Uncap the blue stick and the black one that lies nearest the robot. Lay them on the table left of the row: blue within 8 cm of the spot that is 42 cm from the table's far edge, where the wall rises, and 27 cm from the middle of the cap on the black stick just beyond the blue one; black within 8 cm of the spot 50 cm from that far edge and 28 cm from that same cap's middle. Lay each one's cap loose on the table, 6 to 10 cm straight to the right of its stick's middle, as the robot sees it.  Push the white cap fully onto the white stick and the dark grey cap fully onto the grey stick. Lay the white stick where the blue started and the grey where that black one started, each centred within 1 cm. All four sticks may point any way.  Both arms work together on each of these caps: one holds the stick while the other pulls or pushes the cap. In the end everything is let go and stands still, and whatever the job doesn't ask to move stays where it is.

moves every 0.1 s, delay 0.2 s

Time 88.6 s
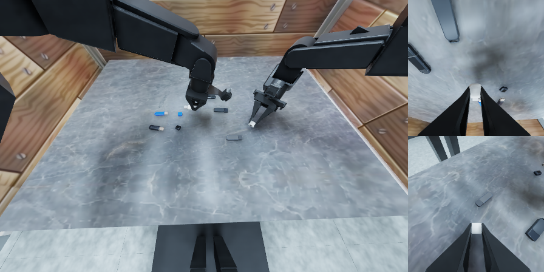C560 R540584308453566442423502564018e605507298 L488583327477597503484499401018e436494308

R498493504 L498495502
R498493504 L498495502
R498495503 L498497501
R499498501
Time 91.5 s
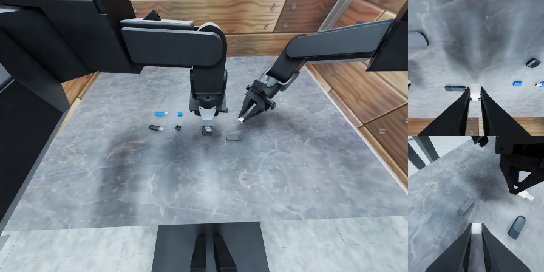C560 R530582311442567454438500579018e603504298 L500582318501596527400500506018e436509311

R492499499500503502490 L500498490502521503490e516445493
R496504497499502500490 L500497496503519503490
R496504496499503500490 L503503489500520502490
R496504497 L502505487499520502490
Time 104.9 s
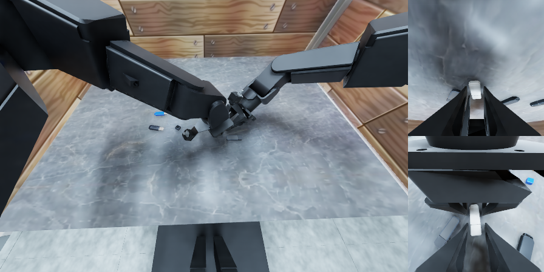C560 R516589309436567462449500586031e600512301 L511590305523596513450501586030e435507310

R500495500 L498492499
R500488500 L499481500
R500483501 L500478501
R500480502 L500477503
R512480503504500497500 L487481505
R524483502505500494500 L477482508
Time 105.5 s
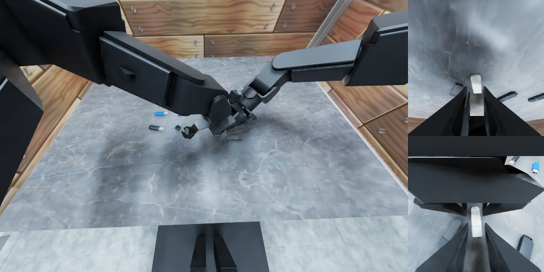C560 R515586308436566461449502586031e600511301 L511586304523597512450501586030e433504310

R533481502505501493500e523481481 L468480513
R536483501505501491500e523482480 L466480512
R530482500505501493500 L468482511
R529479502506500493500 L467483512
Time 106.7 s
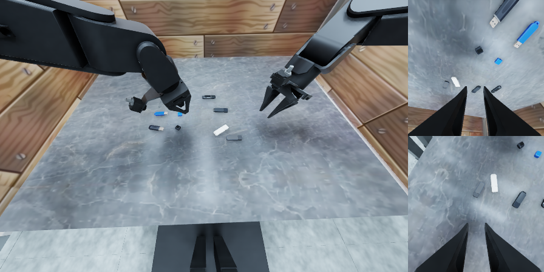C560 R546570309461588475448501586031e616493285 L481568313523597511451502587030e401490291

R512495499502501497500 L489493507
R512494500502501497500 L490493507
R511493499e508501491 L491493508
R509495500501501499500e508502492 L492493507
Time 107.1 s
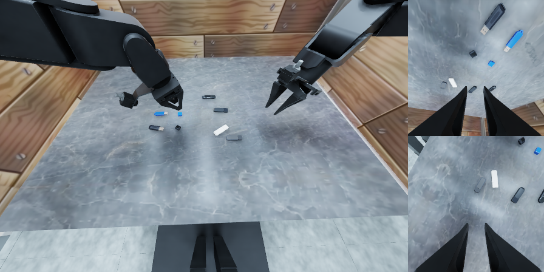C560 R549567309464591478448500585031e618491282 L476567314522597511450501587030e397490287

R508495502502502500500 L491492508
R509496501 L491491508
R507497501501501499500 L492492508
R505497502 L495494506
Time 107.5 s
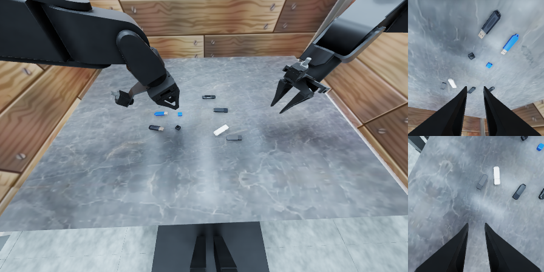C560 R552566309466592478448501585031e619490280 L474566315522597510450502587030e395490286

R503496502 L497495505
R503497501 L498495505
R503497501 L498495505
R503498500 L498495505
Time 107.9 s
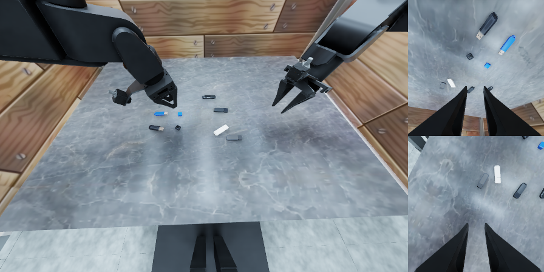C560 R553565309467592479448501585031e620490280 L473565315522597511450502586030e394490285

L498496504
L498498502
hold
hold
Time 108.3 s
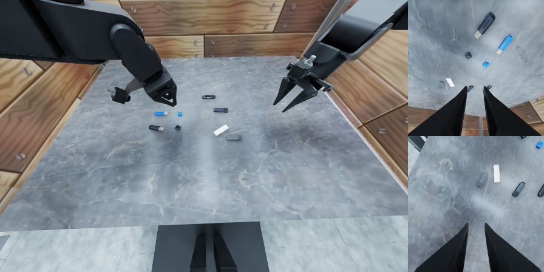C560 R554565309467592480449500586031e620490279 L473564316522597512449501586030e394490284

hold
hold
hold
hold
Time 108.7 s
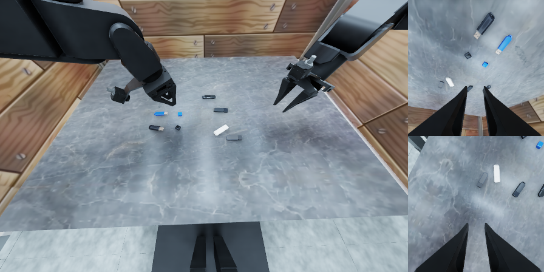C560 R554565309467592480449500586031e620490279 L472564316522597512449501586030e394490284

hold
hold
hold
hold
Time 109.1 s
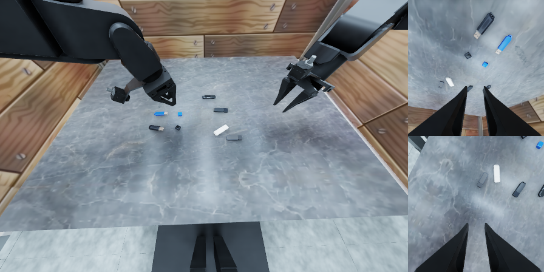C560 R554565309467592480449500586031e620490279 L472564316522597512449500586030e394490284

hold
hold
hold
hold
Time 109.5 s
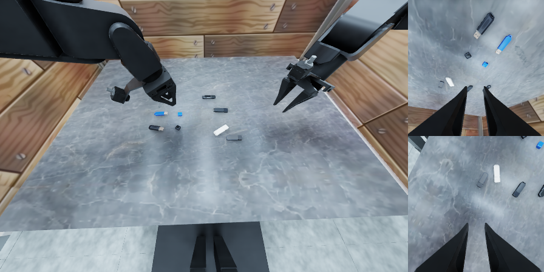C560 R554565309467592480449500586031e620490279 L472564316522597512449500586030e394490284

done
